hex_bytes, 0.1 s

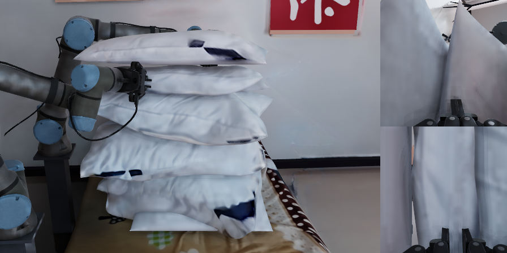R -140 368 1393, 52 28 80, -6 96 -29, 17. L 103 389 1586, 28 38 -88, 3 -92 -39, 0. Camera 950, 0 35 94, 100 0 0

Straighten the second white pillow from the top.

800800800800800800FFF805803809800800800FFF
